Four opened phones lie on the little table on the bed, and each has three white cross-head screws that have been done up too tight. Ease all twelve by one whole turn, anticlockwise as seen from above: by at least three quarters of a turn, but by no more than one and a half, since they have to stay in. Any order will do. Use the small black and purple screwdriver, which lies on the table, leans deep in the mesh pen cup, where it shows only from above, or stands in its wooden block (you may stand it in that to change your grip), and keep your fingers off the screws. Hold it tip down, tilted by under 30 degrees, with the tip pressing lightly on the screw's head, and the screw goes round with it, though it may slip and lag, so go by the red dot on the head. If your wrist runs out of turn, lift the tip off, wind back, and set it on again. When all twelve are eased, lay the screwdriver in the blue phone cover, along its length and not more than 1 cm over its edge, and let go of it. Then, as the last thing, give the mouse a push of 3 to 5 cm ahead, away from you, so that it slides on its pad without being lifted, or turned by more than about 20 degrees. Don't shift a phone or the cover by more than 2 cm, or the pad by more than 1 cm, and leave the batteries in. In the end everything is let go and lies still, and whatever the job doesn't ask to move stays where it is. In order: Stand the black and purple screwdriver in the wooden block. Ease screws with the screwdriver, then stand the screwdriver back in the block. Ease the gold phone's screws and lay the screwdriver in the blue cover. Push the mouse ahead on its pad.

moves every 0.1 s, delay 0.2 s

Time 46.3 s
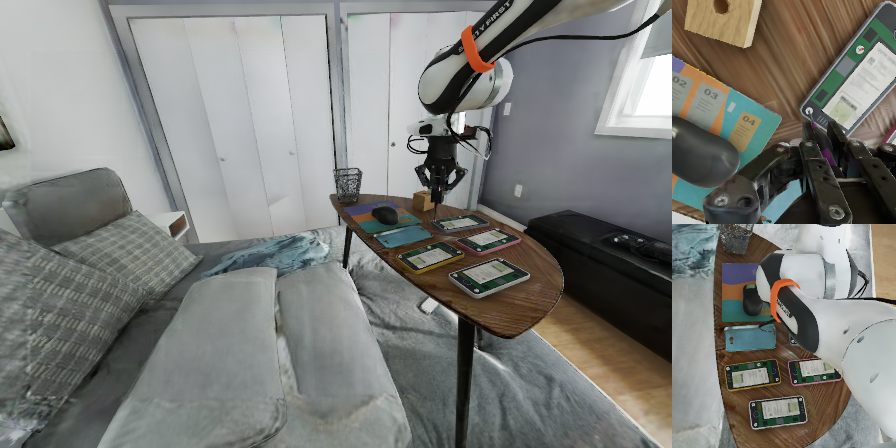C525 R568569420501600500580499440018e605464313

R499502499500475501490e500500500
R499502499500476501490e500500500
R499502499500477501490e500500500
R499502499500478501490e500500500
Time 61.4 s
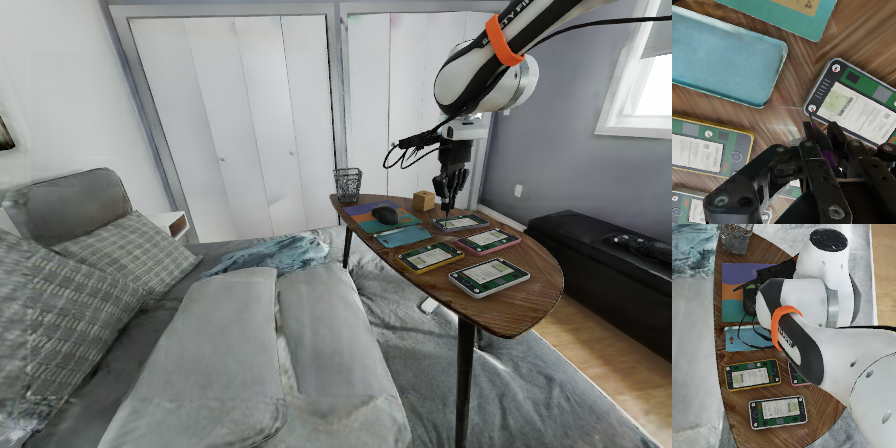C525 R570570407500600500578500563018e608459302

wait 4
R500502499499499500490e500500501
Re500500501
R500502499499497500490e500500501
R500502499499496500490e500500501
R500502499499493500490e500500501
R500502499499491500490e500500501
R500502499499489500490e500500501
R500502499499488500490e500500501
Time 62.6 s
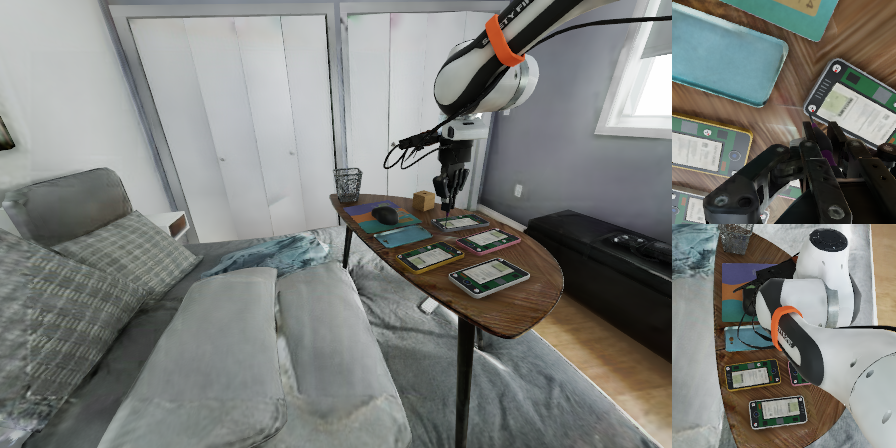C525 R570570407500600500576500566018e608459302

R500502499499486500490e500500501
R500502499499484500490e500500501
R500502499499483501490e500500501
R500502499499482501490e500500501
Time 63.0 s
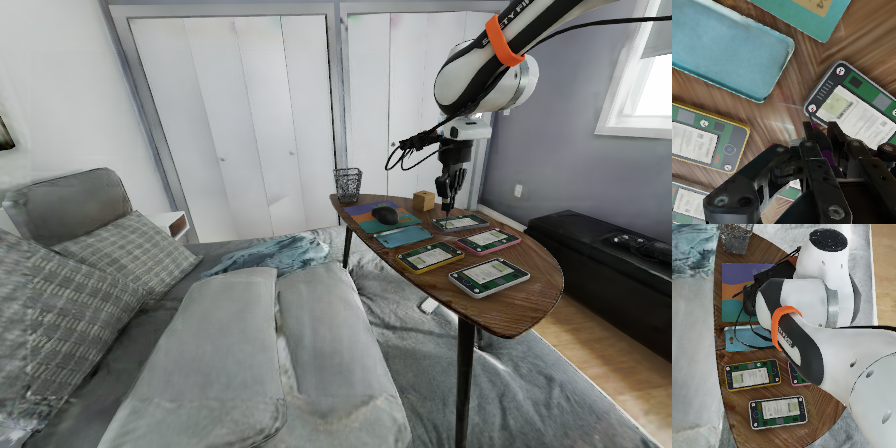C525 R570570407500600500568500574018e608459302

R499502499499480501490e500500501
R499502499499479501490e500500501
R499502499499478501490e500500501
R499502499499477501490e499500501
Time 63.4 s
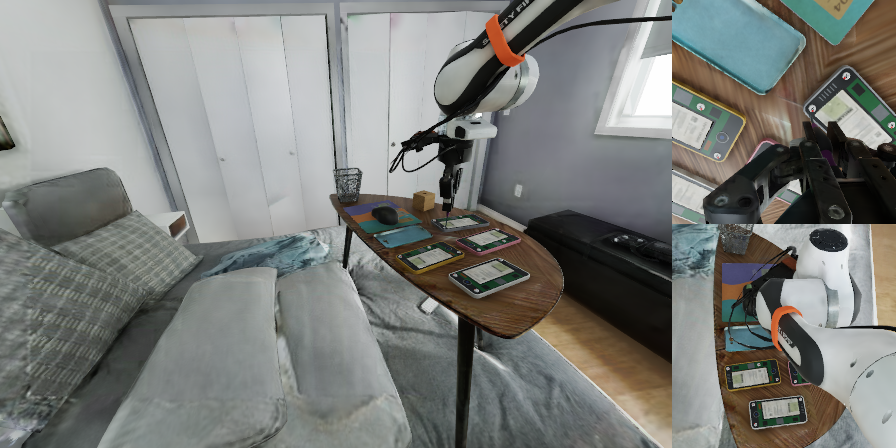C525 R570570407500600500554500584018e608459302

R499502498499475501490e499500501
R499502498499474501490e499500501
R499502498499473501490e499500501
R498502498499472501490e499500501
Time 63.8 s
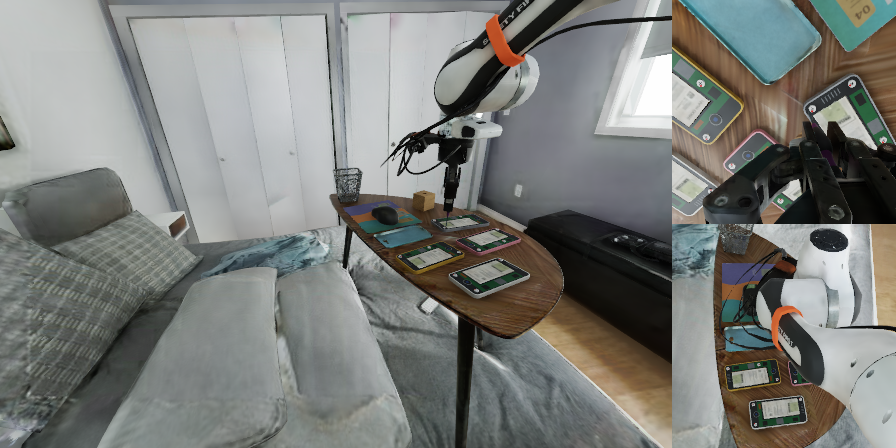C525 R570570407500600500533500594018e608459302

R498502498499471501490e499500501
R498502498499470501490e499500501
R499502498499469501490e499500501
R499502498499468501490e499500501
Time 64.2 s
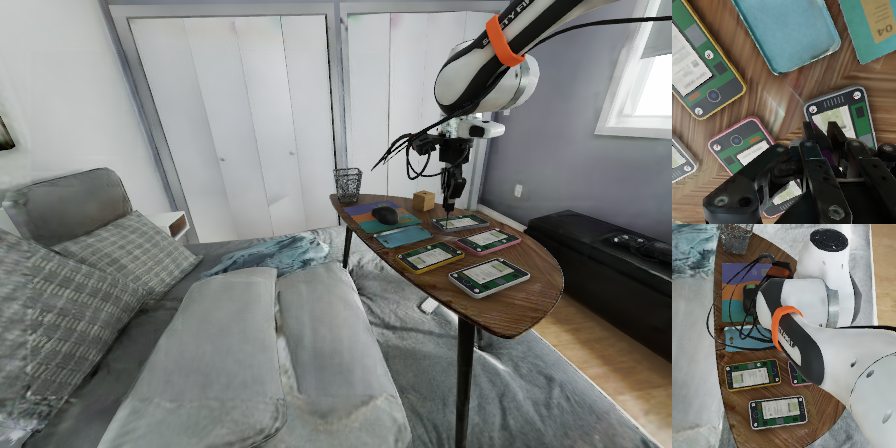C525 R570570407500600499506501600018e608459302

R499502498499468501490e499500501
R499502498499467501490e499500501
R499502498499466501490e499500501
R499502498499465501490e499500501
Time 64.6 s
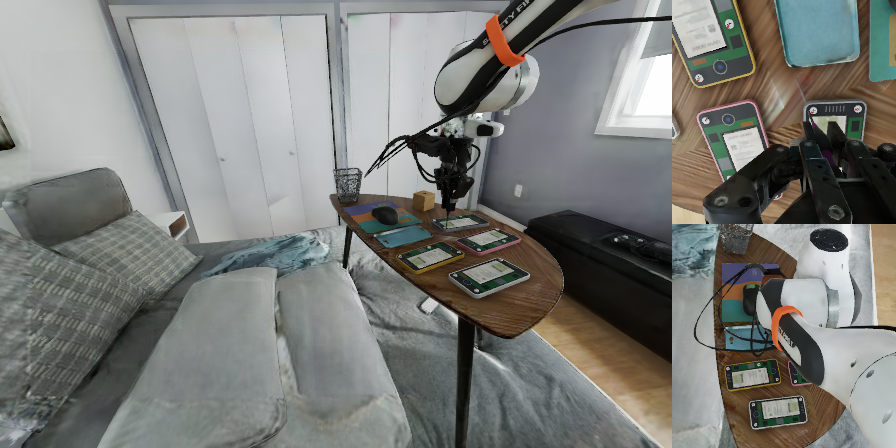C525 R570570407501600499476501597018e608459302

R499502498499464501490e499500501
R498502498499464501490e499500501
R498502498499463501490e499500501
R498502498499463501490e499500501
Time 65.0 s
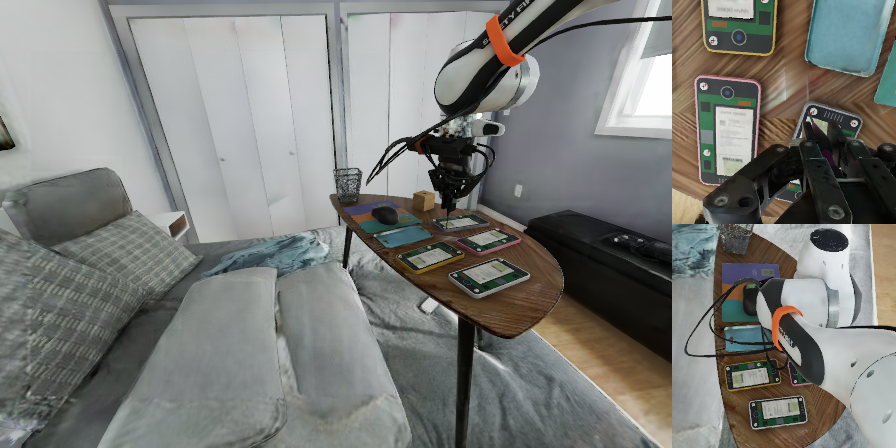C525 R571570407501600499444501583018e608459302

R498502498499462501490e499500501
R498502498499462501490e499500501
R498502498499461501490e499500501
R498502498499461501490e499500501
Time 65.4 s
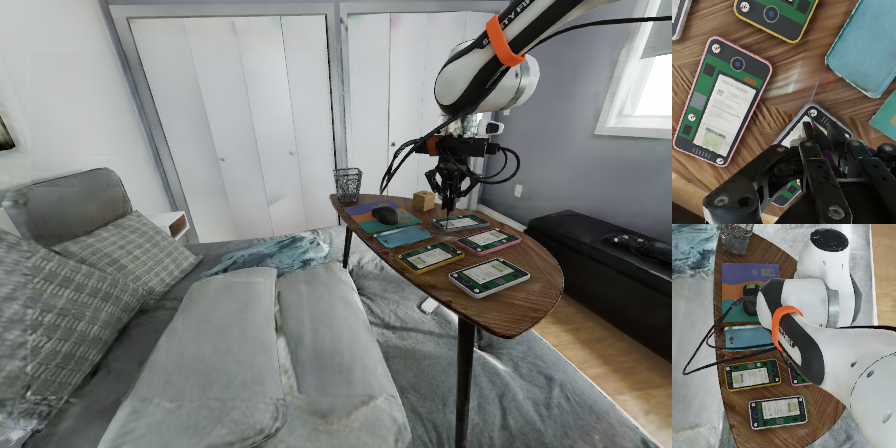C525 R571570407501600499418501558018e608459302

R498502498499460501490e499500501
R499502498499460501490e499500501
R499502498499460501490e499500501
R499502498499460501490e499500501
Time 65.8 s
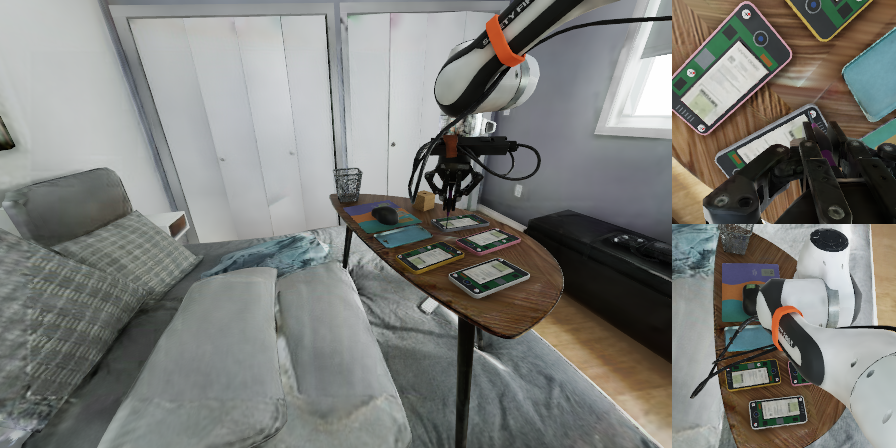C525 R571570407501600499403501522018e608459302

R498502498499460501490e499500501
R498502498499459501490e499500501
R498502498499459501490e499500501
R498502499499459501490e499500501
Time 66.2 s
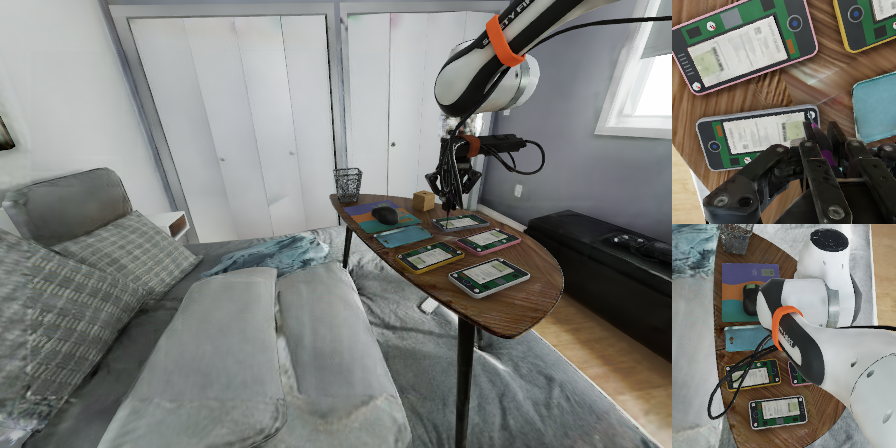C525 R571570407502600499401501483018e608459302

R498502499499459501490e499500501
R498502499499459501490e499500501
R498502499499460501490e499500501
R498502499499460501490e499500501
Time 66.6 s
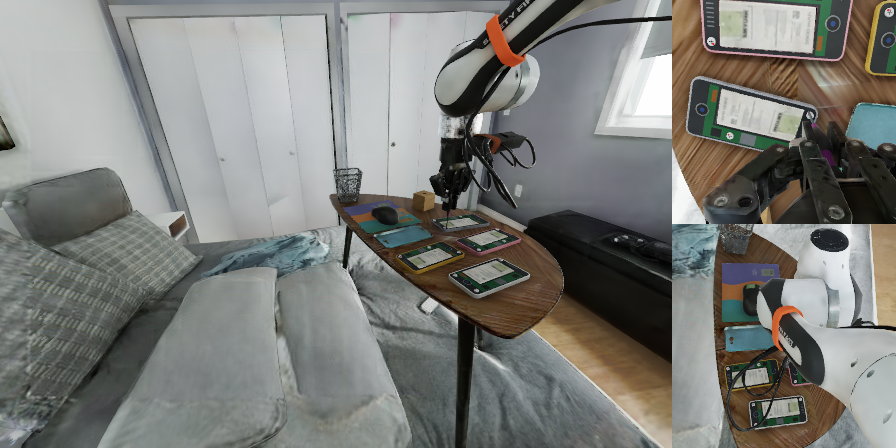C525 R571570407502600499416501446018e608459302

R498502499499460501490e499500501
R497502499499460501490e499500501
R497502499499460501490e499500501
R497502499499460501490e499500501
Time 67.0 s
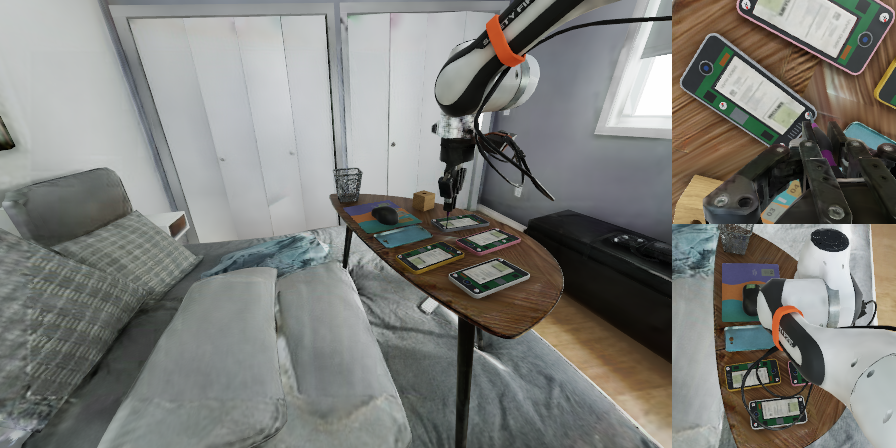C525 R571570407502600500443501418018e608459302

R497502499499460501490e499500501
R497502499499461501490e499500501
R497502498499462501490e499500501
R496502498499462501490e499500501
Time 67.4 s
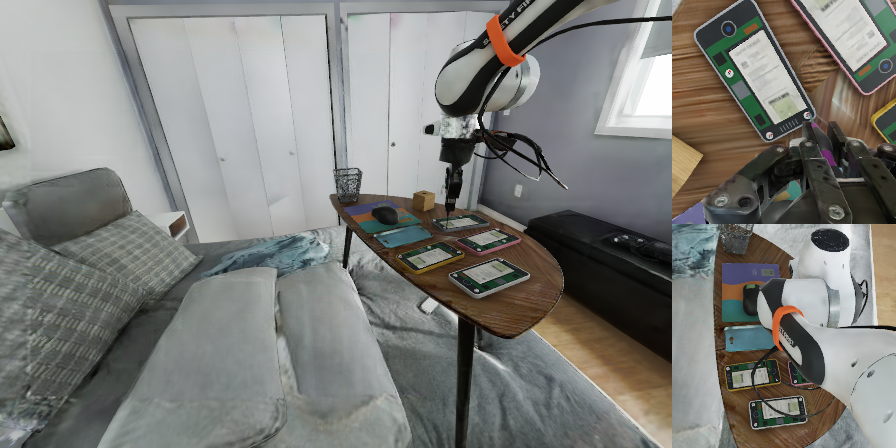C525 R572570407502600500478500402018e608459302

R496502498499462501490e499500501
R496502498499463501490e499500501
R496502498499464501490e499500501
R496502498499464501490e499500501
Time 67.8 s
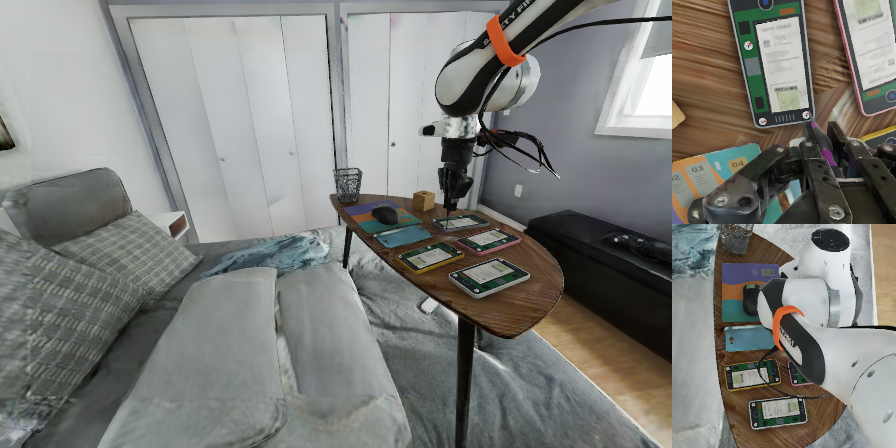C525 R572570407502600500514500401018e608459302

R496502498499465501490e499500501
R495502498499466501490e499500501
R495502498499466501490e499500501
R495502498499467501490e499500501
